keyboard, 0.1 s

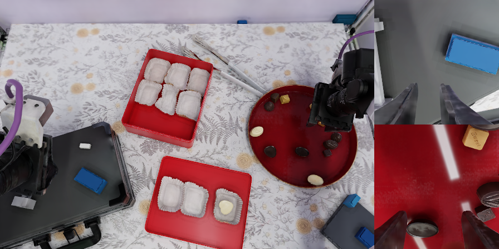R 351 683 253, 7 97 25, 97 0 -25, 46. L -260 526 106, 11 85 52, 97 1 -22, 17. Camera 755, 1 94 34, 100 -1 0

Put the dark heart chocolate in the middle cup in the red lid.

R> d6 w6 e2 x1
